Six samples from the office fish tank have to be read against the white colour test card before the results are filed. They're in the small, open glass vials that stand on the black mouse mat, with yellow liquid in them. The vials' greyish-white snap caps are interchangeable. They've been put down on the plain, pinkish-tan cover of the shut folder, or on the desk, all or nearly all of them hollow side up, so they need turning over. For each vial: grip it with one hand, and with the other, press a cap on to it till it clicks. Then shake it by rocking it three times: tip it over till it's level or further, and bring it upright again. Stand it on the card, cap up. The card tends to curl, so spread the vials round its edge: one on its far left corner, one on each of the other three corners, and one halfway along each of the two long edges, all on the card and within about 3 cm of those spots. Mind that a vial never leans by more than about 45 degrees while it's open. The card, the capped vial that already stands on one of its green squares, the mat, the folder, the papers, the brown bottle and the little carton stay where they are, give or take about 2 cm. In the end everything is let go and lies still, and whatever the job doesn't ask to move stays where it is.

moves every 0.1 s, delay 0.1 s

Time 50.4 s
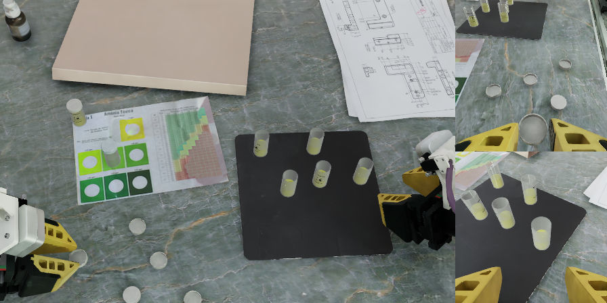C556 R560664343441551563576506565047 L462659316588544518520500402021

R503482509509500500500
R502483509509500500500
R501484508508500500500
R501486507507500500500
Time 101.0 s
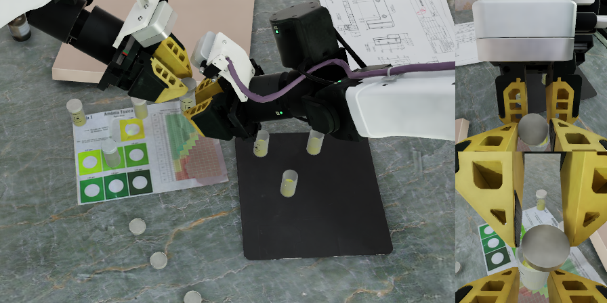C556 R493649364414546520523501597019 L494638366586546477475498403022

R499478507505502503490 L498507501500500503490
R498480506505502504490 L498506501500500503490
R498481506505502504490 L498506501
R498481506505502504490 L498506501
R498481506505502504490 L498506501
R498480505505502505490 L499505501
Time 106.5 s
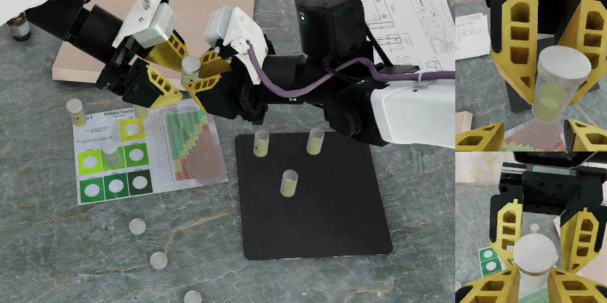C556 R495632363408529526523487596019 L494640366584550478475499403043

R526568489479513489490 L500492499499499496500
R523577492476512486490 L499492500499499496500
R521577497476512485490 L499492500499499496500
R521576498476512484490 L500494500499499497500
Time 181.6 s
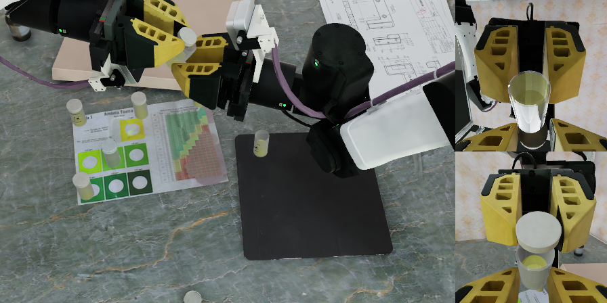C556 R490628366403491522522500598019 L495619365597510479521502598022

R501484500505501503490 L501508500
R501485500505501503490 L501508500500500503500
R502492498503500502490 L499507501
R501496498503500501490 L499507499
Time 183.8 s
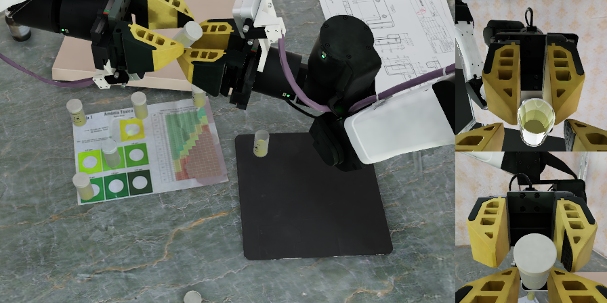C556 R491623368404487525525496597019 L495619367598507479521499598043

R510530494493502492490 L501500495498500503500
R515537494489505487490 L501497495517502498500
R517543492485507484490 L500494496535504494500
R517550490482508480490 L500492497557506488500
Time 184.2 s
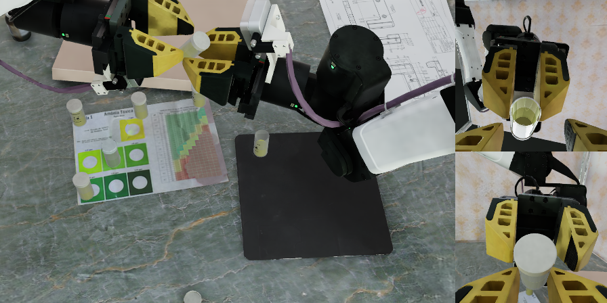C556 R494622364404486525527489596019 L495623366597512479521498598044

R517573492473511475490 L501484497569509481500
R511594500466510474490 L502480497554508482500
R506601506464508476490 L502478496535506484500
R502597507465505478490 L502477496520504487500
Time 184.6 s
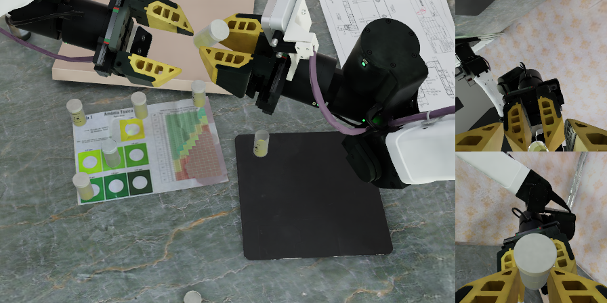C556 R499614360406486530533479592019 L494626366596518480527450582044

R501592505467504480490 L502476496511502488500
R501589504467503481490 L502476496506502489500
R502586503468503482490 L502476496504501489500
R501581502470502483490 L502474497503501490500
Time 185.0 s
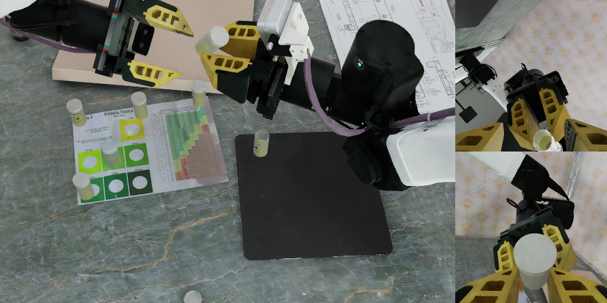C556 R499617361406490533534481592019 L494627366596519480528441576044

R504577495471504482490 L502474497521504486500
R508566489474505481490 L501476497537506484500
R509551485478505482490 L501478498543506484500
R509535484483505484490 L501480498546506484500
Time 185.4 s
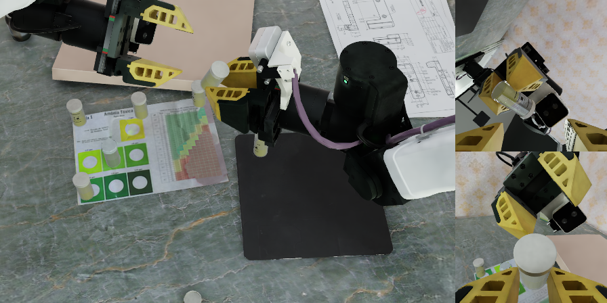C556 R500632361407506537537493593019 L494625366597516479526428565044

R509524485486505486490 L501481498546506485500
R509524485487504487490 L501482498544506486500
R509527486486503487490 L500482498541506486500
R508528488487502488490 L500482499532504488500
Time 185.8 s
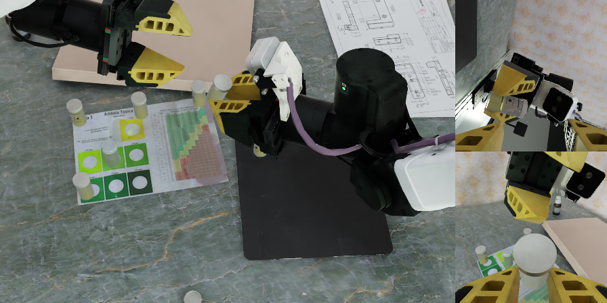C556 R502636358411517542542496591019 L495625366597515479520405525044

R507526487487502487490 L500482499532504488500
R507525485487503487490 L501485499534504488500
R507523484487503487490 L501485498536505488500
R507522486488502489490 L501486499527504490500
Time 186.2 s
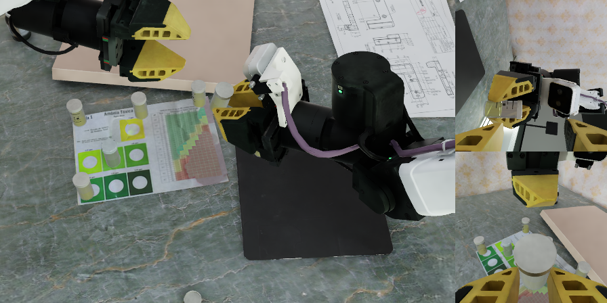C556 R503638357414523545545496589019 L495624366597515479514401493044

R507523489488501490490 L501485498517502492500
R507522490489500491490 L501485498508501494500
R506520490489499492490 L500485499505501494500
R505517489490498493490 L500485498504501494500
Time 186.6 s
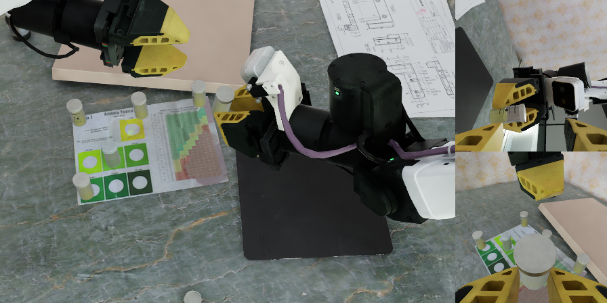C556 R504639356416528546547496588019 L495624367597515479510403477044

R504515490491498494490 L500485498502500495500
R504513491492499495490 L501488499500500496500
R503514493492499495490 L500490499
R502514494493499496490 L500493499
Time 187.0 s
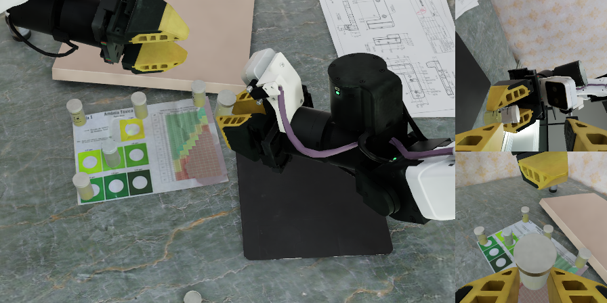C556 R504640355416531545547498588019 L495622366597512479506404474044

R502512495494499496490 L500496500
R501508496496499498490 L500498500
R500504498
hold
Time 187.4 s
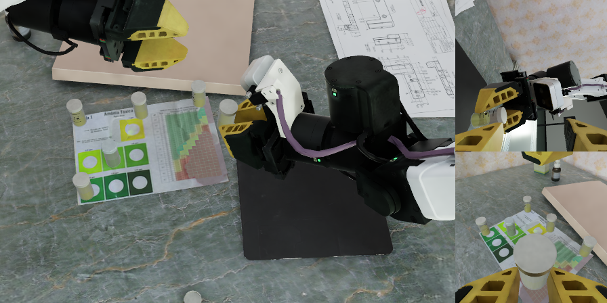C556 R505643354417536544547500588019 L495620366597511479505403475044

hold
R499498500
R499498500
R499498500
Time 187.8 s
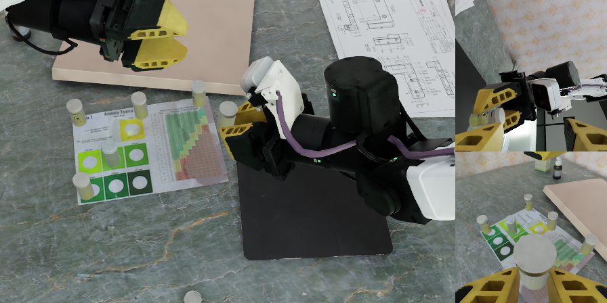C556 R505644353417537543546501589019 L495620366597511479505403475044

R499498501
R500498501
R500498501
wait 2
R500499501480509510490 L501501494504501501500
R500499501460517520490 L501502489508502501500
R500499501444524529490 L501504478514503502500
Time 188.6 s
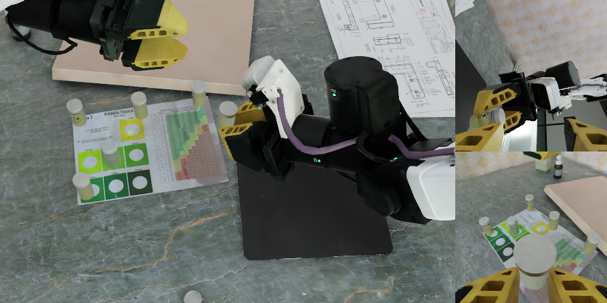C556 R505643353417536542549510587019 L495620366597511479505404473044

R500498501435527533490 L502508470519504503500
R500499501431529535490 L503513465524505505500
R500499501429530536490 L504516465527506505500
R500499502428530537490 L502520468528506505500
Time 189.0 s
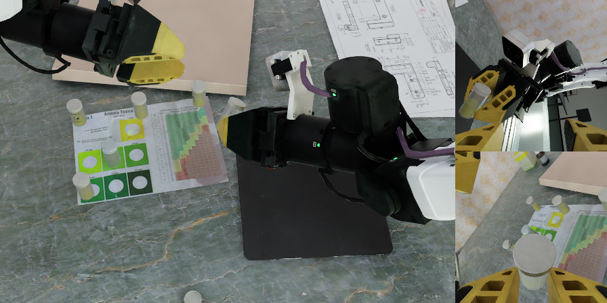C556 R505644353417536542555568549019 L494619356596515478504409459044

R500499502427531537490 L501524469528505505500
R500499502427531537490 L500527470529505505500
R500499502427531537490 L499528471529505505500
R500499502443524529490 L499529473530506504500
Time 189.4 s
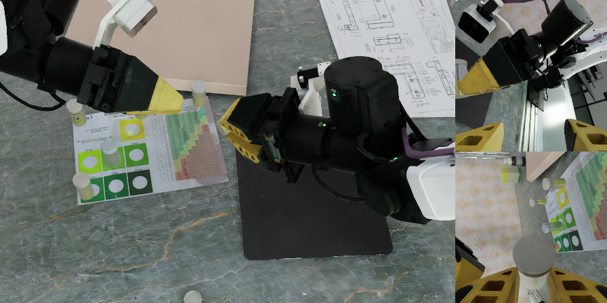C556 R505644353417537542529593476019 L494623343595523477504421438044

R500499502458518521490 L498532474530506504500
R500500502495503503490 L497535474529506505500
R500500502526490487490 L497537475530505505500
R501500502549481476490 L496538476530505504500
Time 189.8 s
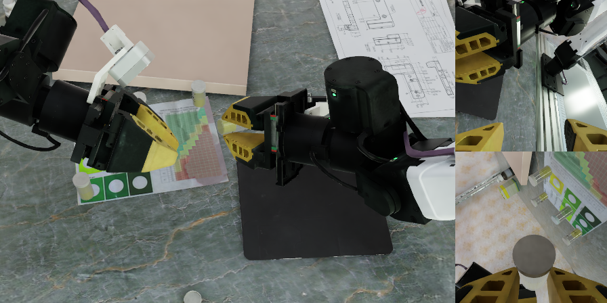C556 R505644353417536542507581442019 L493629334593529478502437422044

R500500502562475469490 L495540477530505504500
R500500502568473466490 L495541481529505504500
R500499502571471464490 L495541483529505504500
R500499502573471464490 L496539486527504503500
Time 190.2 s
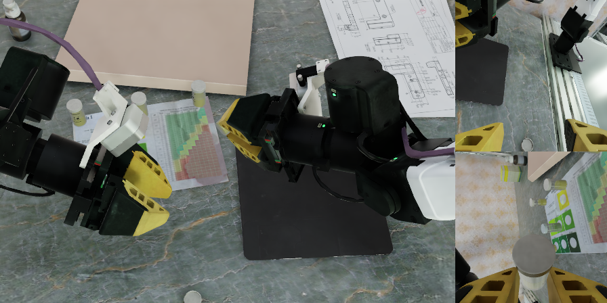C556 R505644353417536542540592500019 L490640322591537482498461408044

R500499502574471463490 L496537488525504503500
R500499502574470463490 L496533492521503503500
R500499502575470463490 L496530494519502503500
R500499502561476469490 L497528495516502503500
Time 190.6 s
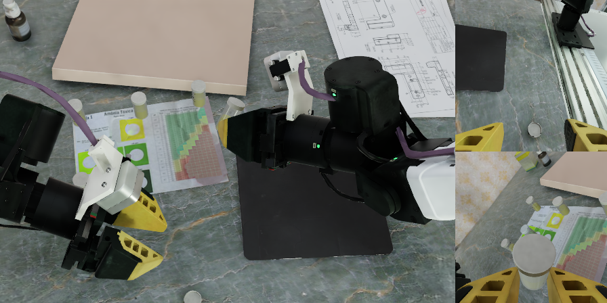C556 R505643353417536542556550566019 L489650316590541486494479402044

R500499502548481476490 L497526495514502502500
R500499502511496495490 L498524497513502502500
R500499502479510511490 L498523497512501502500
R500499502454520523490 L498521498510501503500
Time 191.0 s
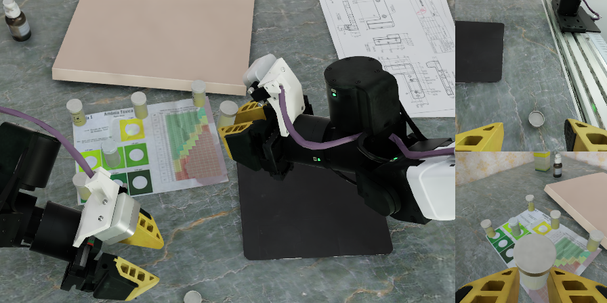C556 R505643353417536542549513586019 L487656313590542489493489401044

R500499502441525530490 L498519498509501503500
R500499502454520524490 L499515500507500503500
R500499502451521525490 L499515499505500503500
R500499502447522527490 L498516499504500503500
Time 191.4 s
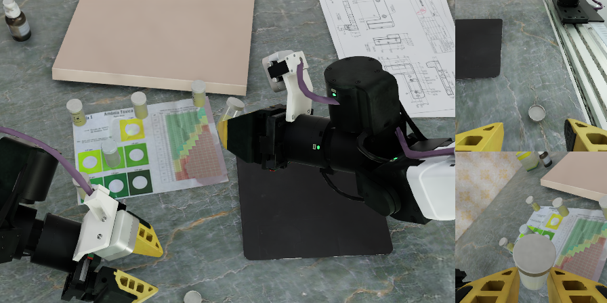C556 R505643353417536542556559559019 L487660311590543490492495400044

R500499502456519523490 L498515499504500503500
R500499502450521525490 L498516498503500503500
R500499502444524528490 L498518498502500503500
R500499502436527533490 L498518498502500503500
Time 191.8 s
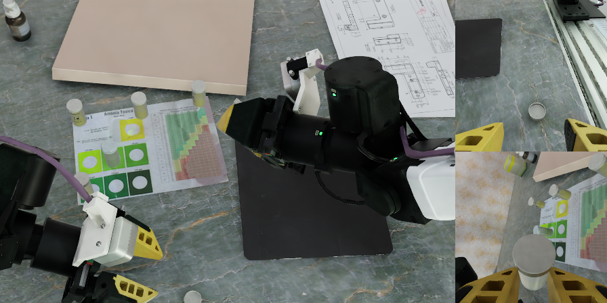C556 R505644353417536542545588513019 L487661311590543491491498400044

R500499502431529535490 L498519498502500504500
R501499502442525529490 L498516499502500504500
R501500502454520523490 L498514499501500504500
R501500502491505505490 L498513499500500504500
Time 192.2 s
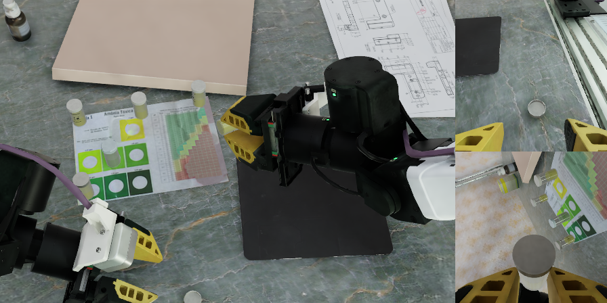C556 R505644353417536542517588456019 L487662311590543492491500400044

R500500502523491489490 L498514499500499504500
R501500502548481476490 L498513499500499504500
R501500502561476470490 L498514498499499504500
R500500502568473466490 L499511499499500503500
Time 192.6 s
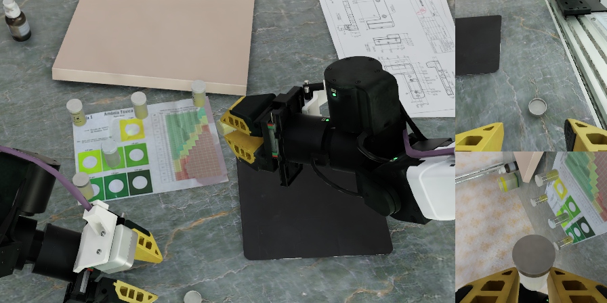C556 R505644353417536542519589459019 L486663311590543492491501400044

R500500502571472465490 L499507500
R500499502573471464490 L500503500
R501500502574471463490
R501499503574471463490
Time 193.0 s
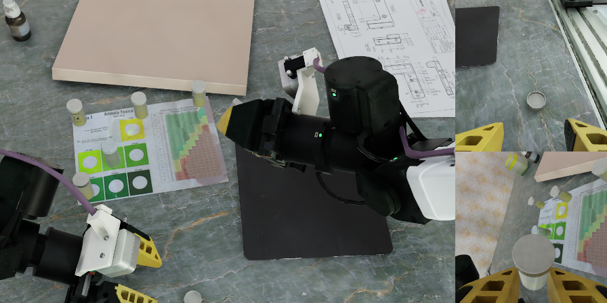C556 R505644353417536542552578536019 L486666311589546492491500400044

R500499502574471463490
R500499502562476469490
R500499502549481476490
R500499502511497495490
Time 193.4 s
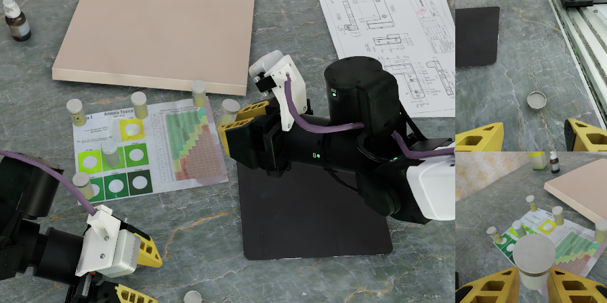C556 R505643353417536542552526581019 L486666311589546492491500400044

R500499502479510511490
R500499502454520523490
R500499502441525530490
R500499502434528533490
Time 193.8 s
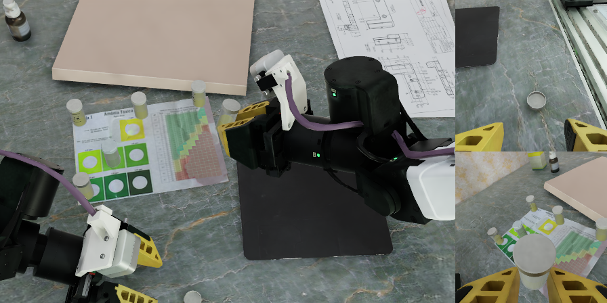C556 R505643353417536542553528580019 L486666311589546492491500400044

R500499502430530535490
R500499502428530536490
R500499502427531537490
R501499502427531537490
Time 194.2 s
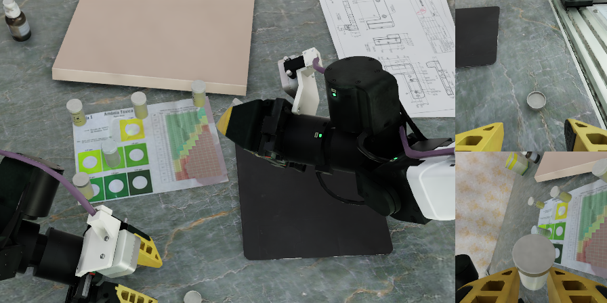C556 R505644353417536542547586519019 L486666310589546492491500400044

R501500502427531537490
R501500503440526530490
R501500502453520524490
R501500502491505505490
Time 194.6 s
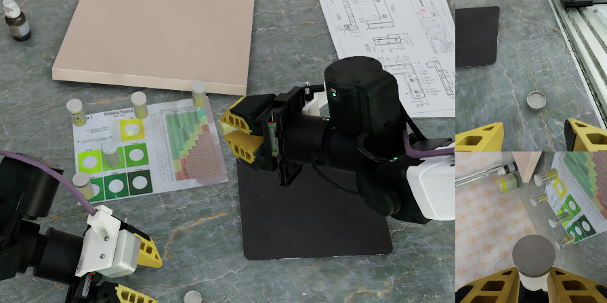C556 R505644353417536542513586452019 L486666310589546492491500400044

R501500502523492489490
R500500502548481476490
R501500502561476469490
R501500502568473466490
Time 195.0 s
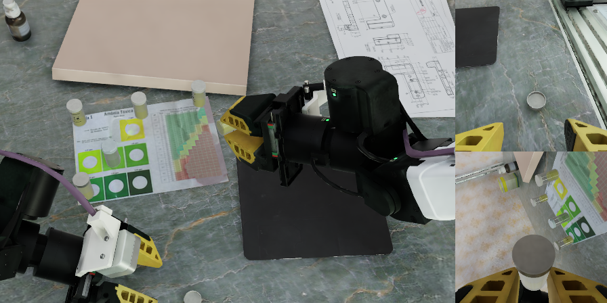C556 R505644353417536542523591466019 L486666310589546492491500400044

R501500503571472464490
R501500502573471464490
R501500502574471463490
R501500502574471463490
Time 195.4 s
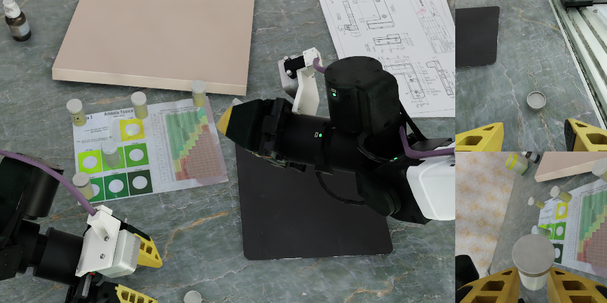C556 R505643353417536542552578536019 L486666310589546492491500400044

R501499502574471463490
R500499502554479473490
R500499502534487483490
R500499502518494491490
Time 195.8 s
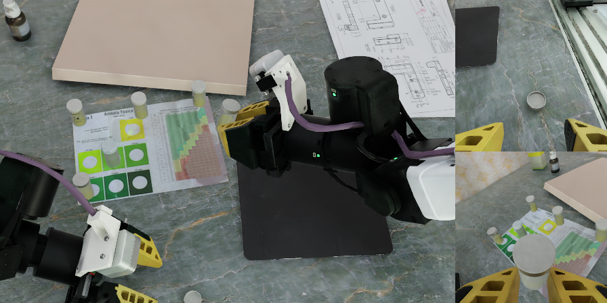C556 R505643353417536542552527581019 L486666310589546492491500400044

R500499502510497495490
R500499502506499497490
R500499502504500498490
R500499502
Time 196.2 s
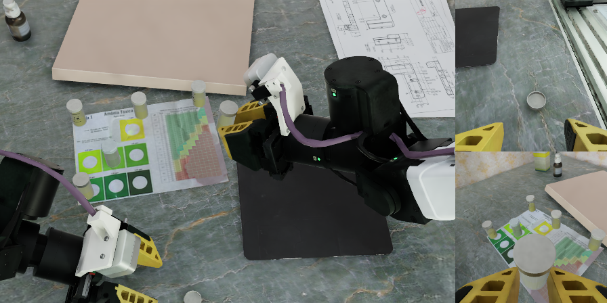C556 R505643353417536542549512587019 L486666310589546492491500400044

R500499502
R500499502
hold
R495501500500499499490
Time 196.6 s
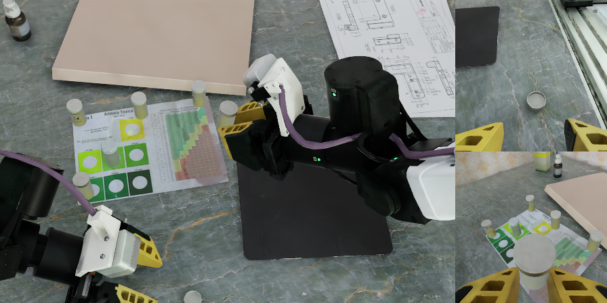C556 R505643353417536542548510587019 L486666310589546492491500400044

R490503499500497498490
R479509498500494496490
R472519496499493494490
R466532495498493492490
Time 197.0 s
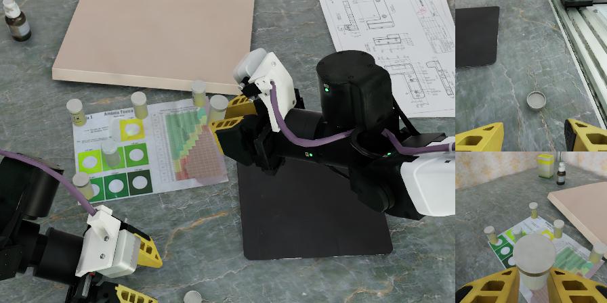C556 R500641353415534540545506589019 L486666310589546492491500400044

R465538494497493491490
R473532496498496493490
R475532499499496493490
R476535500499496494490
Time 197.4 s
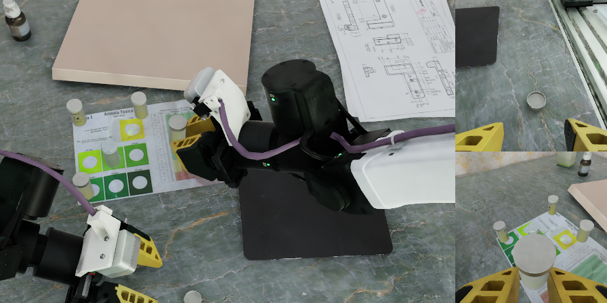C556 R489648351415540533538504592019 L486666310589546492491500400044

R478533502499496494490
R482538501499496495490
R486536501501497496490
R488535502501497497490
